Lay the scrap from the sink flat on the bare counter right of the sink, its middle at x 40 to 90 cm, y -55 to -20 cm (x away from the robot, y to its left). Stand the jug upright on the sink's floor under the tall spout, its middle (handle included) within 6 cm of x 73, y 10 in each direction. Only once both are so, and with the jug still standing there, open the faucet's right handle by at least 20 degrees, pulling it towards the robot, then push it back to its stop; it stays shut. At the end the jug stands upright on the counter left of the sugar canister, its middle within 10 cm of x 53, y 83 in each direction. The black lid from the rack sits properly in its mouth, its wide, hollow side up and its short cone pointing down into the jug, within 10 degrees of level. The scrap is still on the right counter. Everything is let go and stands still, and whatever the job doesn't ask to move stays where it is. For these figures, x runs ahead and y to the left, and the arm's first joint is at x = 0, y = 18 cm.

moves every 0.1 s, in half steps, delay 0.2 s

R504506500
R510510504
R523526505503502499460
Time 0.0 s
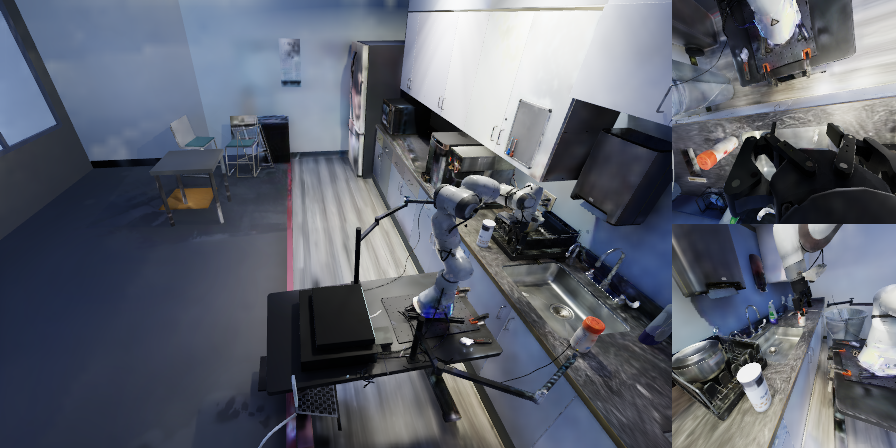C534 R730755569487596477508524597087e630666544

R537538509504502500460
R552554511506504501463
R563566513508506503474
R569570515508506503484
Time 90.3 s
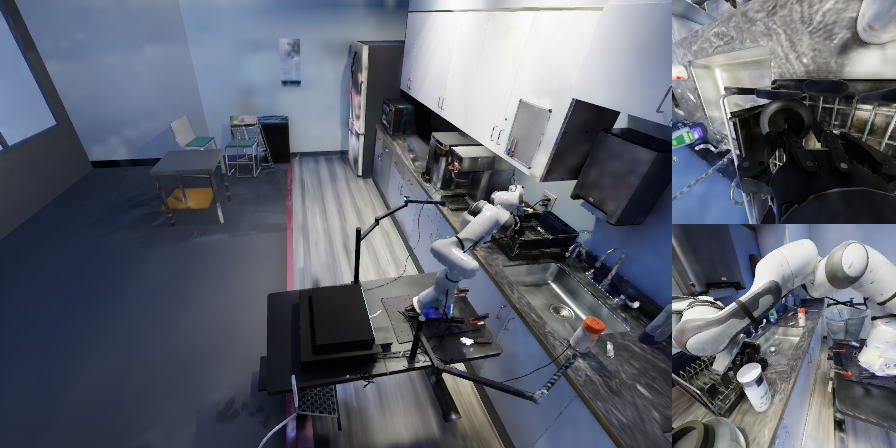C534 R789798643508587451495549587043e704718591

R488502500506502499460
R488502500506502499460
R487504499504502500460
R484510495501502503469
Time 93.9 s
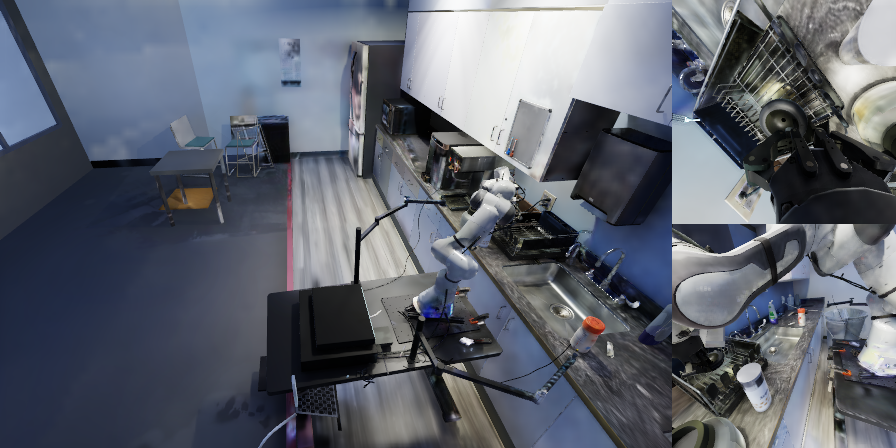C534 R781771678538592493420536549022e695695581

R457462523501442506490
R458462526503442507490
R458460526503442507490
R459462528503444507490
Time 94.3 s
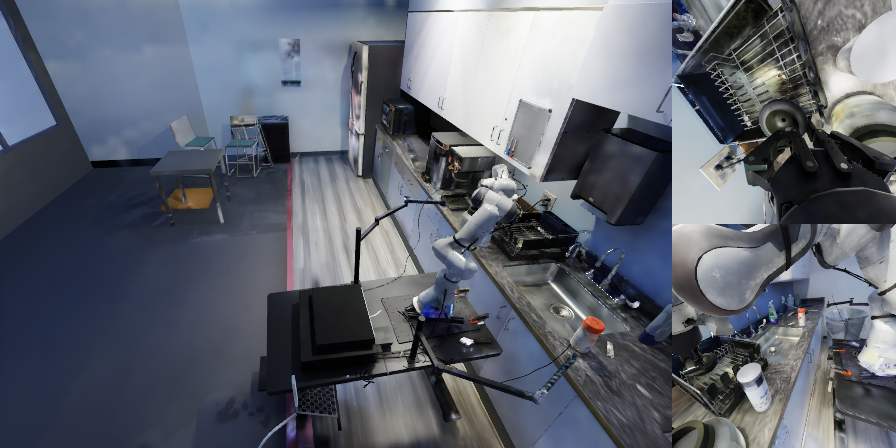C534 R775767682536593503410534528022e693691577

R458462530503444507490
R455470531505444508490
R453478534506444509490
R448490534505444510490
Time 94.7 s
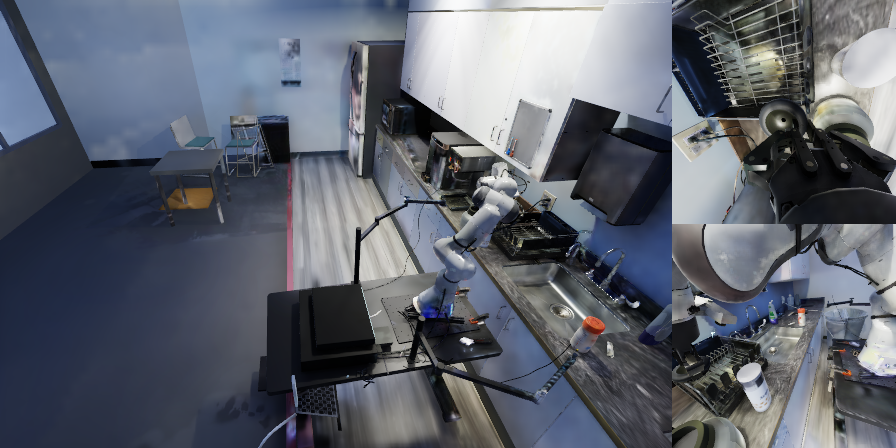C534 R768763687531594514405531503022e692688573

R448496534505444510490
R446500537507444511490
R447504540507444511490e513508494
R446506544509444513490e518514497
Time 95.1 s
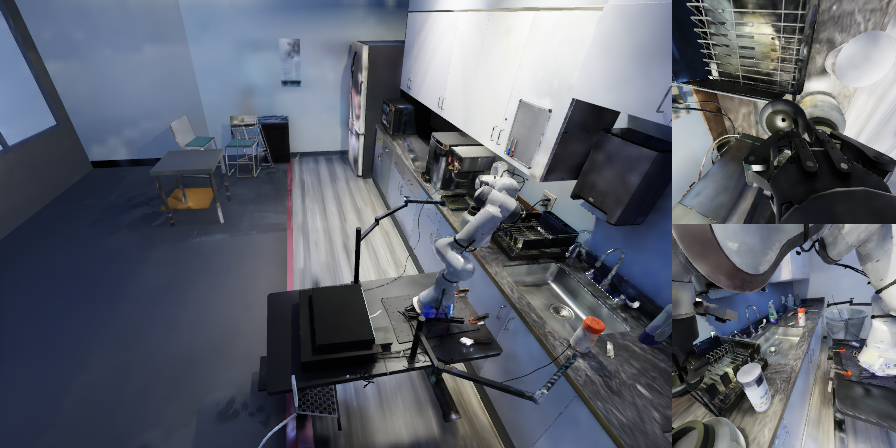C534 R757763692520595523407525474022e693687570

R448508545510444514490
R468502536510458511490
R473500535510462511490
R479498534508464510490
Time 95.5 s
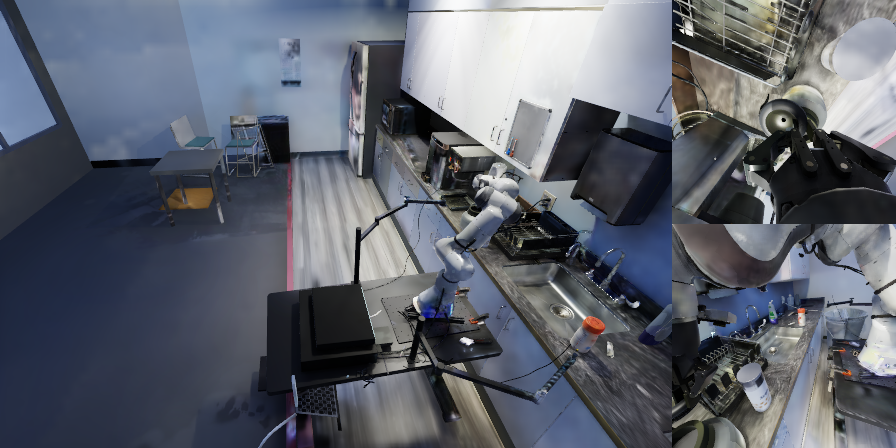C534 R748765696509596528414522454021e694688570

R476498535508466510490
R486494529508474510490
R490492527506478509490
R497490524506480509490
